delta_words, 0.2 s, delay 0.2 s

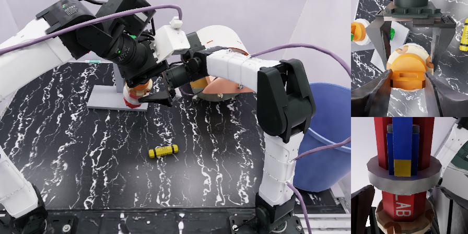R -73 461 547, -91 35 -24, 39 45 -80, 70. L -55 379 508, 42 67 61, 38 48 -79, 38. Camera 708, 4 72 69, 100 -6 0

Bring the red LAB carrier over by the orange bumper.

R up 2 tipaway 1 open 1 L close 11
